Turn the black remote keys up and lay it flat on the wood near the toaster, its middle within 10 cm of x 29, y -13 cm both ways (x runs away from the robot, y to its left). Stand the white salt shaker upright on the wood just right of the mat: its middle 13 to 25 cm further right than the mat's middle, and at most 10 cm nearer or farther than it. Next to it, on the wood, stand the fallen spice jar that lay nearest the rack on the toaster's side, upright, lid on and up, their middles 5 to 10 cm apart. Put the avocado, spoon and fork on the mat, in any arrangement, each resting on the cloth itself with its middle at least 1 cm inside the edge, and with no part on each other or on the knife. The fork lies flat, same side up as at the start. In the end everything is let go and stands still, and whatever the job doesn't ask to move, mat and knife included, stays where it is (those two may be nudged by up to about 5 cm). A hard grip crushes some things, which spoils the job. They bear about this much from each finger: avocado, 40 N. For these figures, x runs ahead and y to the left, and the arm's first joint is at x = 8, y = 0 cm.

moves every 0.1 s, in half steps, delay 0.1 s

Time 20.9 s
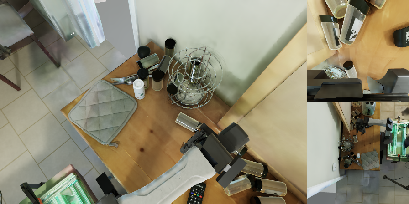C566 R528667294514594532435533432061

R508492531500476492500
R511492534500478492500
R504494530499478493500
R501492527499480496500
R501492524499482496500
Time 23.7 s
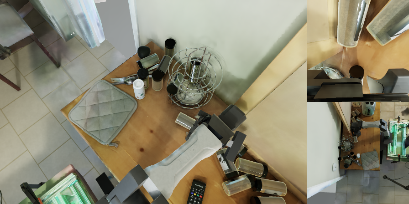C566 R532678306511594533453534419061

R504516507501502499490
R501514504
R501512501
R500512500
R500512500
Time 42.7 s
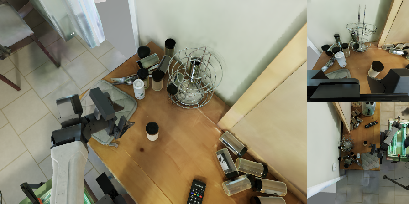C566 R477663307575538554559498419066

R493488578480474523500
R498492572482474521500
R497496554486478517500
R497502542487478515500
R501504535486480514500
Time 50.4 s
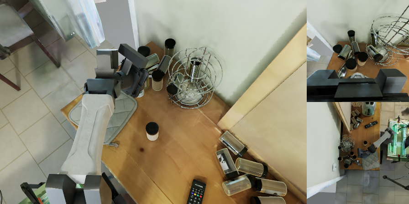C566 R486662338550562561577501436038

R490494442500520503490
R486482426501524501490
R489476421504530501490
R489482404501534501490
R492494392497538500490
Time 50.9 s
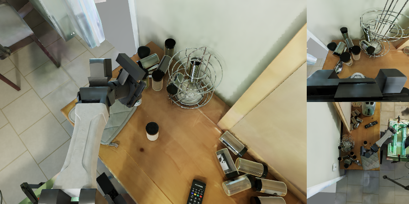C566 R483662327557562554568503426038

R498502390496540499490
R502508391496540499490
R503512390496542499490
R505510388496544499490
R506508398497540497490
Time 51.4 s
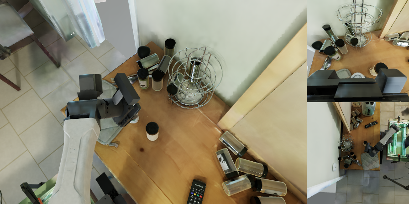C566 R481664310567563540550502413038

R510502400497544497490
R513496402497546497490
R512490418497538497490
R512496427499534496490
R510500436500530497490
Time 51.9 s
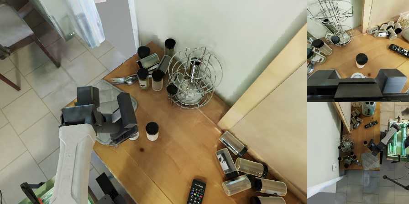C566 R481665296574563522527501404038

R510504445500526497490
R509510458500518497490
R506510472500510497490
R506510480500506497490
R504508487
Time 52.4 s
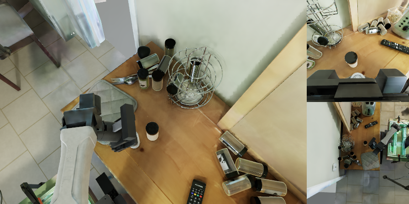C566 R482669290577563512515501401038

R503502492
R503504494
R503504494
R503504494
R503504494500500497527
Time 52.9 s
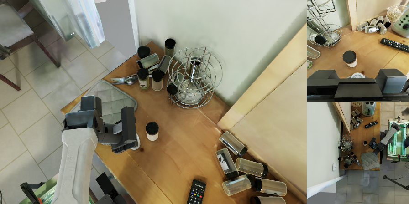C566 R482671289577563512514502401038

R503504494497500497527
R503504494497500497526
R501502493497500497507
R501502493
R500502492
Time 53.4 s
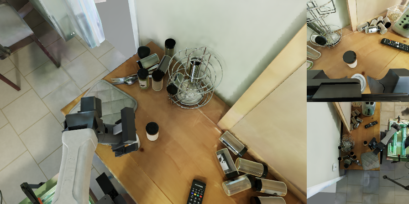C566 R482671290577562513514503401063

R499500493
R499500493
R500502494
R500502494
R500502497
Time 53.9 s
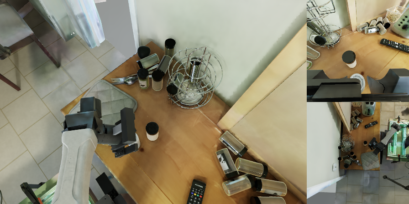C566 R482671289578562512514502401063

hold
hold
R482476499
R463452497
R438460494504492501500
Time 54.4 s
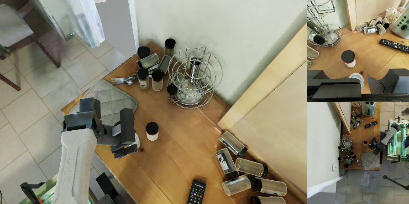C566 R481670288578561512515500401063

R425482493508488503500
R428508481507488501500
R436524501507486504491
R446534528508484506491
R455536545508484506500
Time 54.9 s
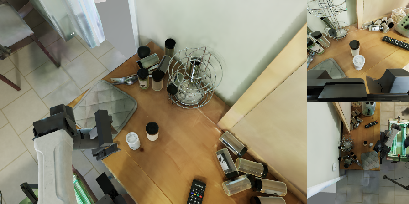C566 R467669287576561523527503404053

R469526571507484507500
R481514589503486506500
R492500603501486507500
R495492586503490508500
R498490586503488508496
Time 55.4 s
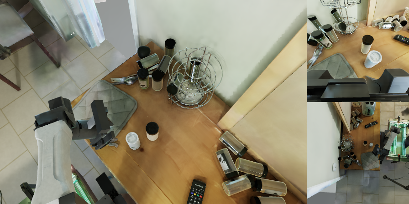C566 R463673299573561530535503406053

R498492586500486508500
R497494602497484508500
R495496581499488510500
R495498581500486508500
R498500583500484508500
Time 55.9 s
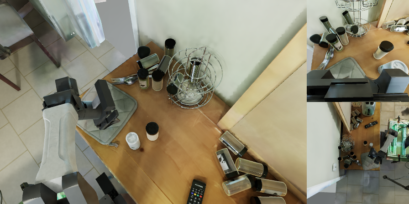C566 R464672313571562533540503409049

R501500600501482507500
R501500581501486507500
R500500582503484506500
R501500586504482504500
R504502598506480506500
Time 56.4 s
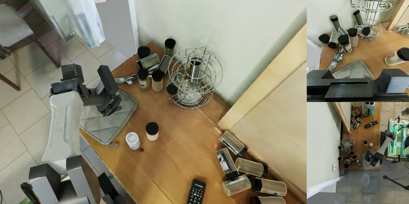C566 R465673325568563537546502411049

R505502582506484506500
R504502572507484504500
R501500566507484504500
R501500564507484504500
R503500562507486504500
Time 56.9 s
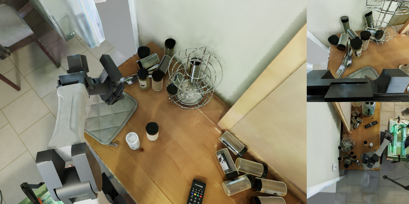C566 R466675337564562544554503416049

R504498552507490504500
R503498548507490504500
R501498544507492504500
R503498542506492503500
R504498541506492503500
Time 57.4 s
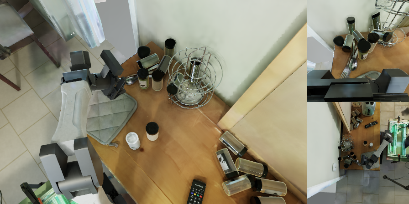C566 R467675343562561548559504419049

R504498541507492504500
R506498534506494506500
R503496528506496506500
R503496525504496504500
R501496521504496504500
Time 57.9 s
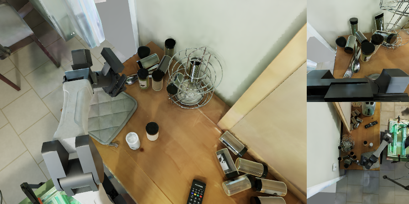C566 R467676346562561550560505420049

R501496521504496504500
R501498521503498506500
R503498517
R503498511
hold
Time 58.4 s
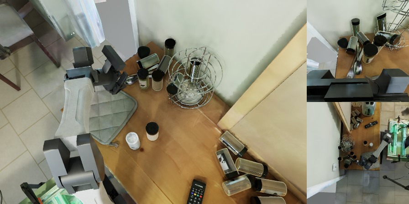C566 R467675348560561552561507421049

hold
hold
hold
R514506509
R527512516
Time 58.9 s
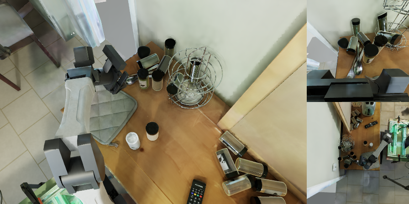C566 R467675349559561552561508421049

R534516520
R530520519
R518518516
R507516513
R504516510
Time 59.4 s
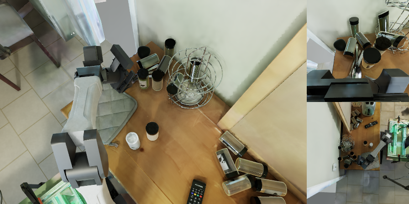C566 R473679352560562551560507421049

R506516506
R507522501
R506528497
R506534494
R503532492
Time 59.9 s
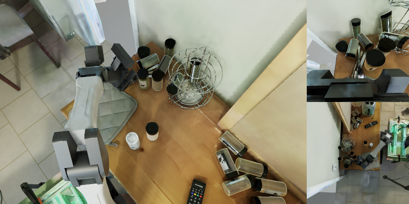C566 R473679354559560553561510421049

R504526490
R504522490
R504518490
R503518489
R503520489
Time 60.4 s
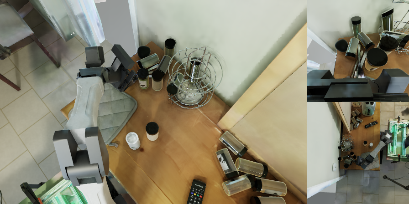C566 R473681354559561553561509421049

R503516489
R504510493
R503504494
R503504494
R501504493
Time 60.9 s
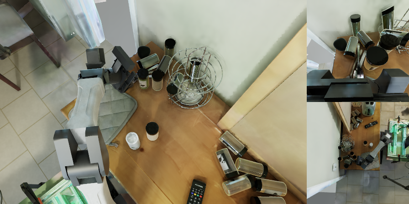C566 R473682354559561553561509421049

R501504493
R501504493
R501504493
R501504493
R501504493
R501504493
R501504493
R501500493499500499495
R501496493499500499495
R501498493496500499492
R501498490
R500498492496498499492
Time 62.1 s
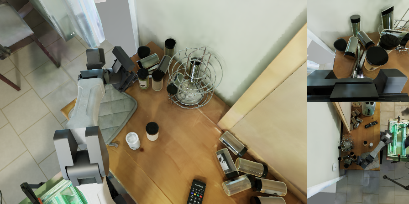C566 R473682354559560553561510421043

R501498490
R501498490
R501498490493498499500
R501498490
R501498490
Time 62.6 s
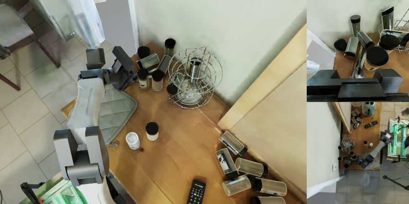C566 R473682354559560554561510421034

R500498492496500499495
R500500492497500500495
R499500496497500500489
R499500499500500500489
R499500499500500500489
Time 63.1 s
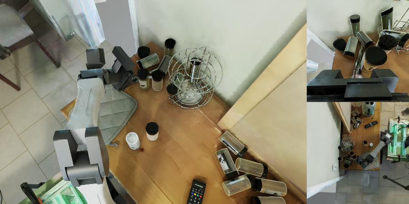C566 R474682353560561553561508421021

R499502501500500500492
R499502504501500501495
R497502506503500503494
R496506510504500504495
R496504513506500503495
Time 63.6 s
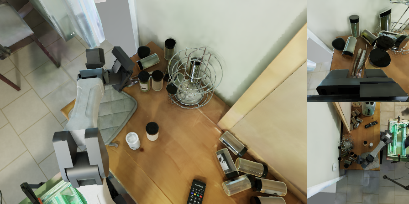C566 R474681351560561551562505421006

R494506511506500503495
R494506511506500503495
R494504511506500503495
R484494493504500501505
R472484474
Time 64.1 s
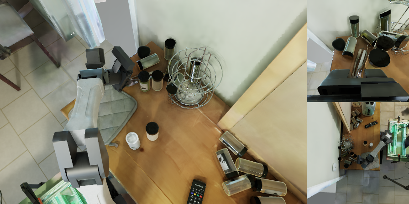C566 R474681352560561552562506421005

R461464463
R455446455499500501500
R453424470
R463400489501502501500
R476380507507504499500
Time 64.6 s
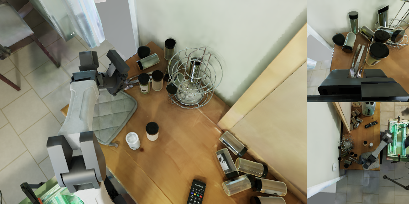C566 R469680347559564549561504421005

R483376520511506497500
R489418508507504496500
R493458496500502494500
R497480489499502493500
R499478496501502493500
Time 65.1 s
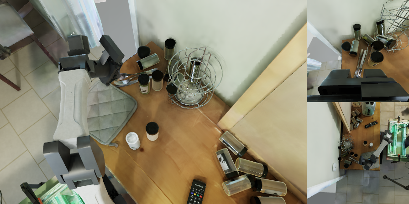C566 R466666349558564550560508420005

R497468503507502493500
R497464506510502493500
R497464508511502494500
R500468508510502496500
R504476507508502497500
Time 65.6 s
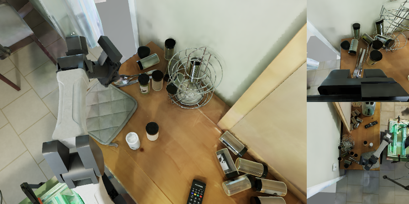C566 R465666349560563549560506420005

R506482503
R504488501
R501490501
R501490501
R500492500
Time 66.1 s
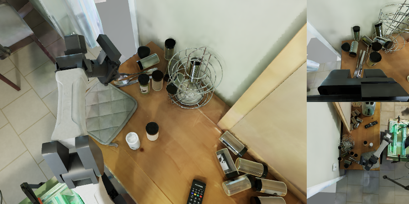C566 R466664349561562550559506420005

R500492500
R500492500
R501494499
hold
hold
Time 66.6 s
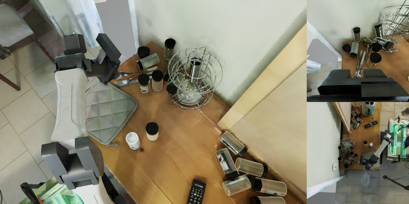C566 R466663349561561551559508420005

R500506497
R500506497
R500506497
R499504499
R499504499
